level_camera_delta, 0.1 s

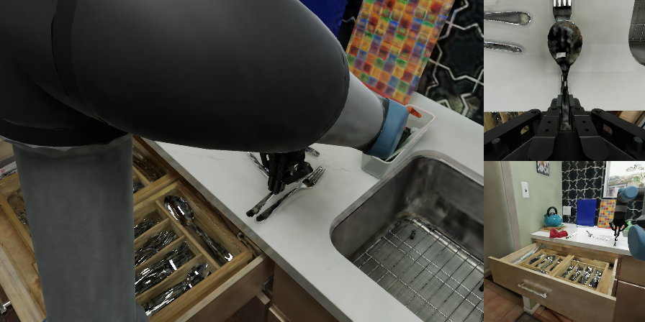R 67 636 580, -14 98 -12, 66 0 -75, 6. Camera 716, 0 70 71, 100 0 0

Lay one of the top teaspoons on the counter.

R566505524499499499494
